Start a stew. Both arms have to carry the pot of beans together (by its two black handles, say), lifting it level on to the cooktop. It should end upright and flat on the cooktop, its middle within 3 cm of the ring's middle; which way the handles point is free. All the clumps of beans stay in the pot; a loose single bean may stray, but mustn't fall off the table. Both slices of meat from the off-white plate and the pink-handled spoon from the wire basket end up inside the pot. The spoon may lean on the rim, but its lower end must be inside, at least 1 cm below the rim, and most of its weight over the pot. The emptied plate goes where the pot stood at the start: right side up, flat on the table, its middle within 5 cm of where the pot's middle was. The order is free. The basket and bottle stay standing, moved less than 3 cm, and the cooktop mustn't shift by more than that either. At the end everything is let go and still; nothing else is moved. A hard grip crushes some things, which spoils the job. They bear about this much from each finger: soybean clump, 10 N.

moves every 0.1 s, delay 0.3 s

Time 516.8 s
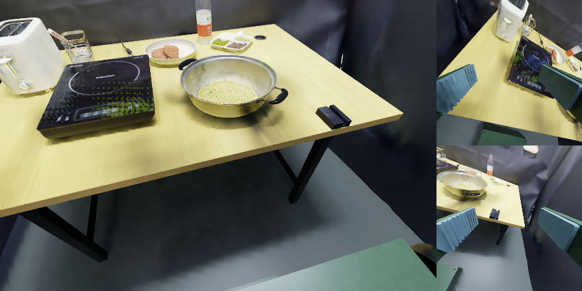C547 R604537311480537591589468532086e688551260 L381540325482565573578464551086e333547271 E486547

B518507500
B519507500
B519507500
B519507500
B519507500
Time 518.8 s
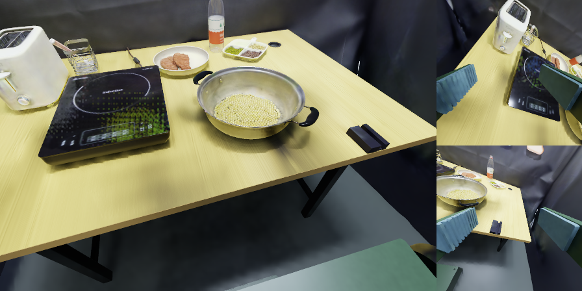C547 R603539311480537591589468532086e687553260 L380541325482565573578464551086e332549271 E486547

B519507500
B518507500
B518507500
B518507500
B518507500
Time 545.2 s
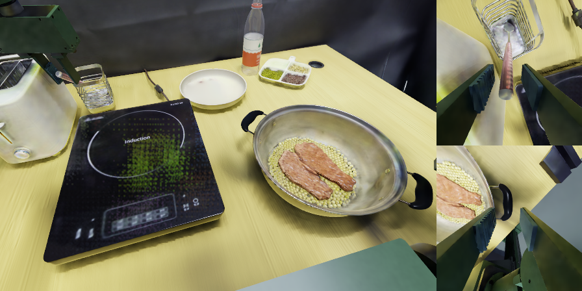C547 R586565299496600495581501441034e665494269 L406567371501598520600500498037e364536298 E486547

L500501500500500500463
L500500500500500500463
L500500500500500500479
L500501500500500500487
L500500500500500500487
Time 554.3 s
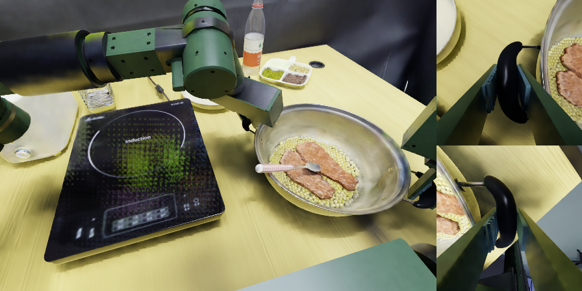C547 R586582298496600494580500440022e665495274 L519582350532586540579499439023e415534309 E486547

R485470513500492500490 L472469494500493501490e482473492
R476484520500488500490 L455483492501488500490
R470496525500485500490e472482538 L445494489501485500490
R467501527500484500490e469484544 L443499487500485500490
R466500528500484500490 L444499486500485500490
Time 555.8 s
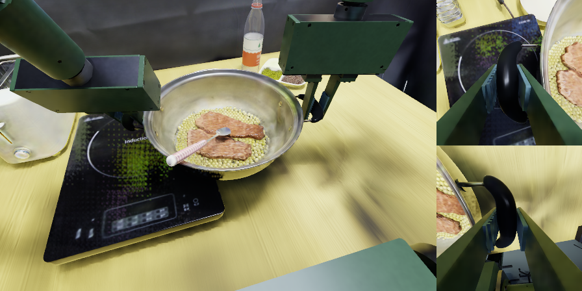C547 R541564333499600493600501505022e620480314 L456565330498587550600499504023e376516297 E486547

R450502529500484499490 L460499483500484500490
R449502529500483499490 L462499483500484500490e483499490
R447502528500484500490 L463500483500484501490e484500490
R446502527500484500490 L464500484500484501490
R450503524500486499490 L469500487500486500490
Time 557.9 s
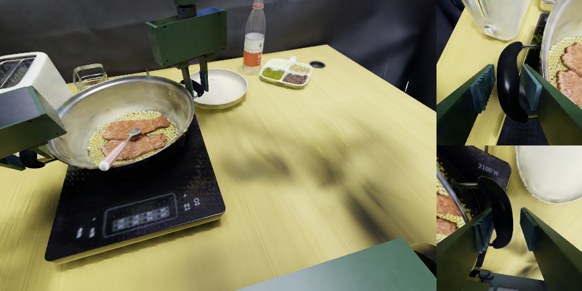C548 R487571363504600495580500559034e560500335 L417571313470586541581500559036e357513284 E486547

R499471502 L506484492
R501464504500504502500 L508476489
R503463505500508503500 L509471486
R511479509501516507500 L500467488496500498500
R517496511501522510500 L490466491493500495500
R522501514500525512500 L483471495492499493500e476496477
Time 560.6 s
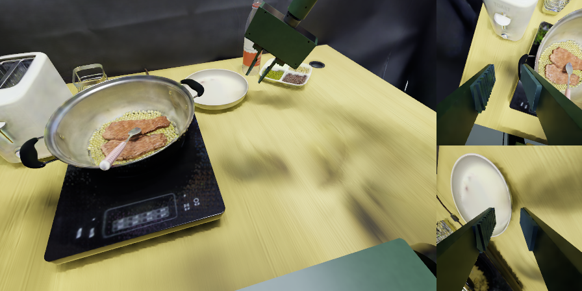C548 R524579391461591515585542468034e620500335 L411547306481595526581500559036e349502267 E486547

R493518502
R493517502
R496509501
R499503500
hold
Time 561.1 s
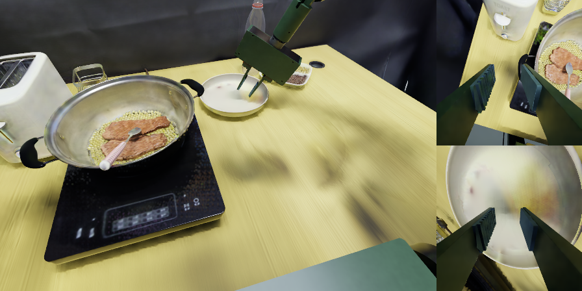C548 R519591392461591515585542468034e616503339 L411547306481595526581500559036e349501267 E486547

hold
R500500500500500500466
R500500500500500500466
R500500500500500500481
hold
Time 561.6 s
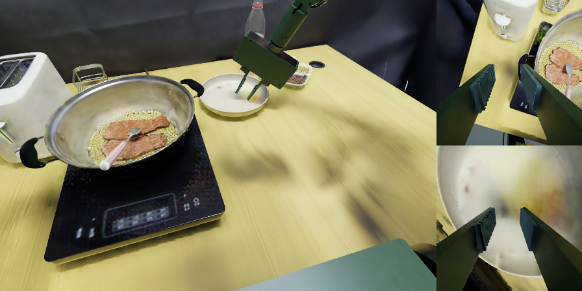C548 R518593392461591514585541468026e615504340 L411547306481595526581500559036e349501267 E486547

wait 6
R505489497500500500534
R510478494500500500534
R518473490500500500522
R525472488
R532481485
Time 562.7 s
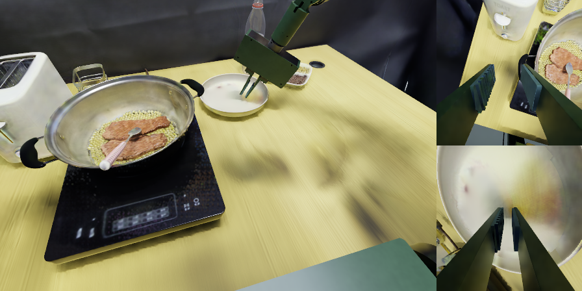C548 R519591392462591514586541468021e616503339 L411547306481595526581500559036e349501267 E486547

R537491483
R527506488
R515517493
R503520497
R495519502
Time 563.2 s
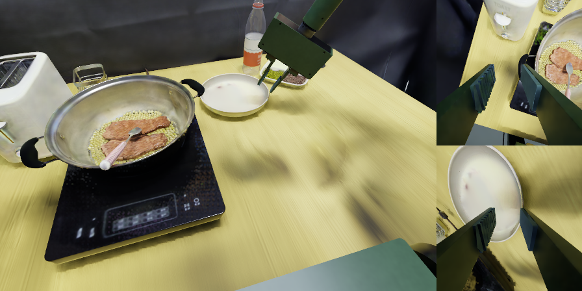C548 R534581384462591514585541467034e629500330 L411547306481595526581500559036e349501267 E486547

R493518503
R493518502
R496511501
R499504500
hold
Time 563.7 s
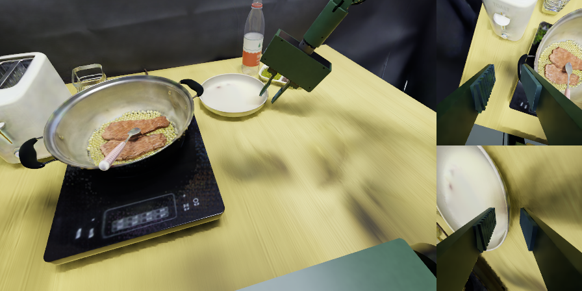C548 R534590384461591515585541468034e631502331 L411547306481595526581500559036e349501267 E486547

hold
R499500500500500500466
R500500500500500500466
R500500500500500500482
hold
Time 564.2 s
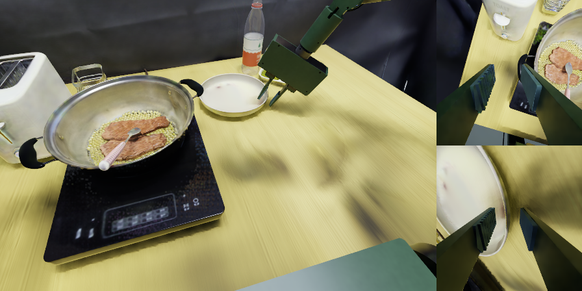C548 R534593384462591514585541468026e630503332 L411547306481595526581500559036e349501267 E486547

hold
hold
hold
hold
hold
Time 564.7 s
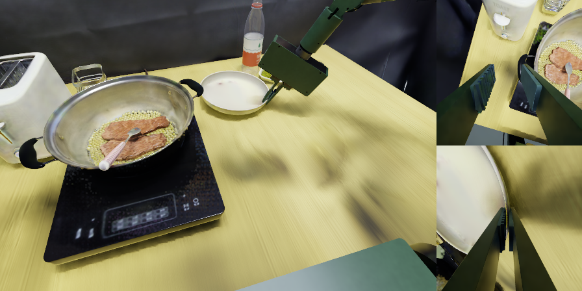C548 R534593384462591514585541467004e630502332 L411547306481595526581500559036e349501267 E486547

hold
R502487497
R504474494
R510468480
R517468468
R524482456501501500497
R530496448501503500497
R532502444
R531502444500502501497
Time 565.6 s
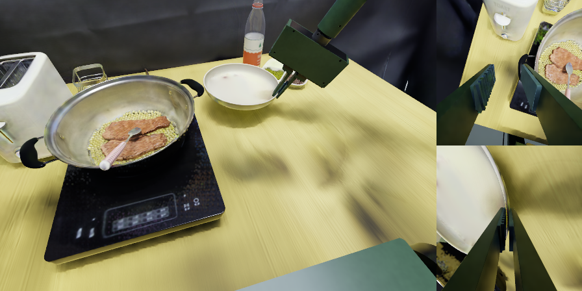C548 R539581373462592514586540467004e637498323 L411547306481595526581500559036e349501267 E486547

R531502445500503501497
R531502445
R531501444501502500497
R531501444
R528506449501502501497
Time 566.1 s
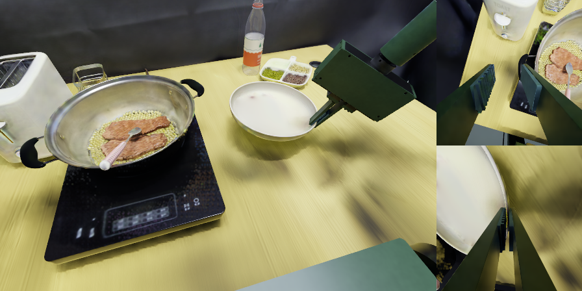C548 R556582344463592515584540463004e658499301 L411547306481595526581500559036e349501267 E486547

R525510454
R518516467
R512520478e516528484
R506517489e507514492
R502512497
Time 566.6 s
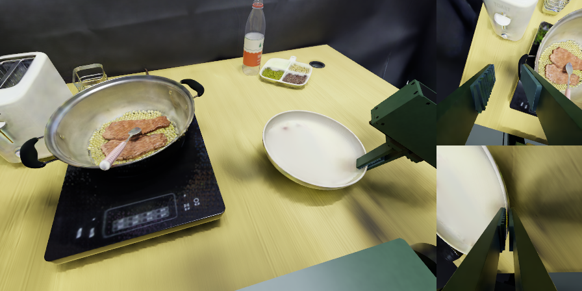C548 R571587316464592517583540461004e676514280 L411547306481595526581500559036e349501267 E486547

R500506500
hold
hold
hold
hold
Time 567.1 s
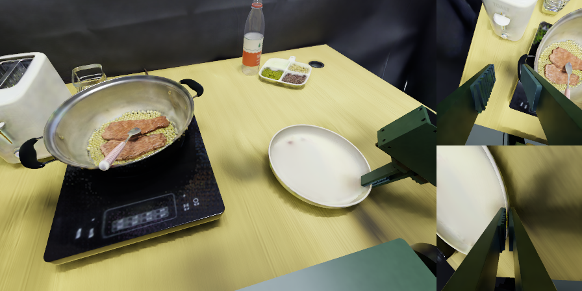C548 R574593312463591517583541461004e680521276 L411547306481595526581500559036e349501267 E486547

R500500500500501500531
R500500500500501500531
R500500500500500500519
hold
hold
hold
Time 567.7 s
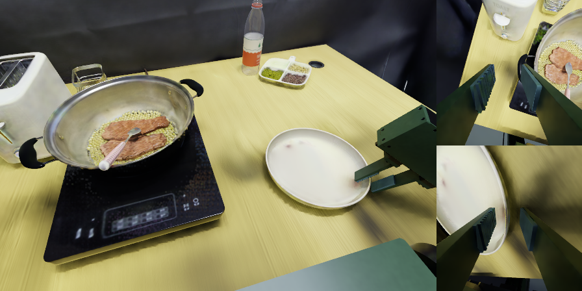C548 R574593312463591517582541460034e680522276 L411547306481595526581500559036e349501267 E486547

hold
R504491498
R508481496
R510469496
R511462495
R508455496
R505450498
R503459498
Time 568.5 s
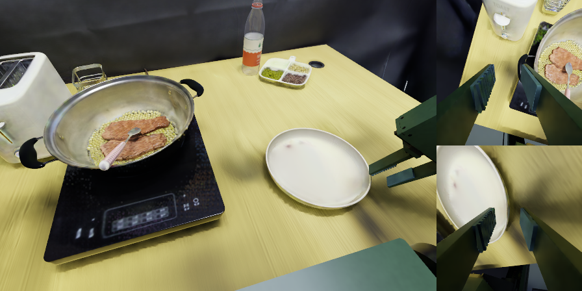C548 R577583311464592517582540460034e682525273 L411547306481595526581500559036e349501267 E486547

R503470498
R502485499
R500496500
hold
hold
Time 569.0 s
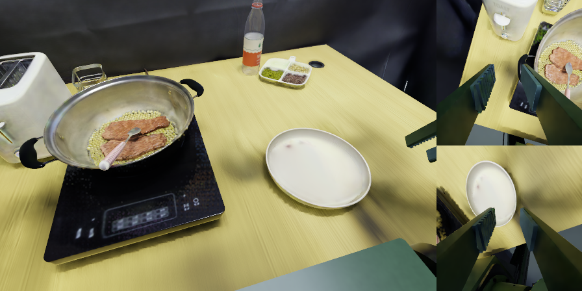C548 R579563310462591518582541460034e681522270 L411547306481595526581500559036e349501267 E486547

hold
hold
hold
hold
hold
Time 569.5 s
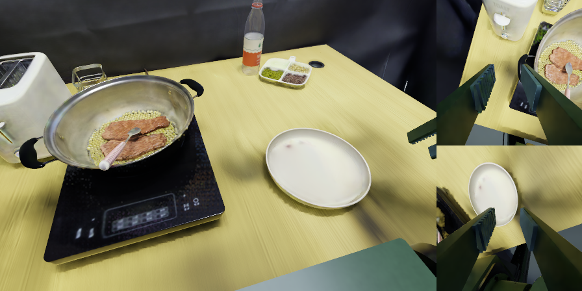C548 R579562310462591518582542460034e681521270 L411547306481595526581500559036e349501267 E486547

hold
hold
hold
hold
hold
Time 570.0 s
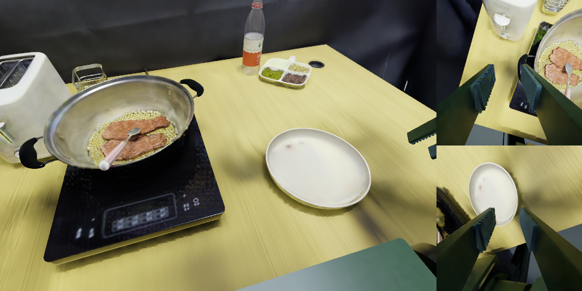C548 R579562310462591518582542460034e681521270 L411547306481595526581500559036e349501267 E486547

done
